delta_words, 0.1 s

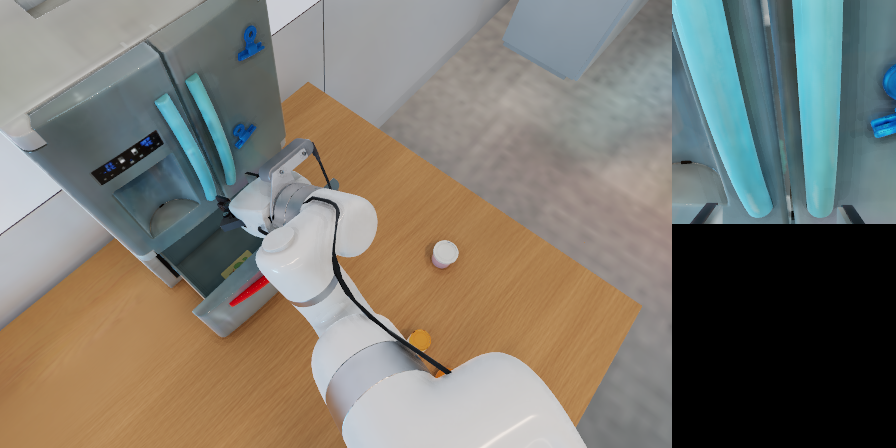R -159 636 371, -66 56 50, 65 9 75, 58. Camera 952, 1 90 44, 100 -1 0

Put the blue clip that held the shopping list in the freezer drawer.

R right 24 up 46 away 30 tipaway 4 cw 1 tipleft 8 close 1
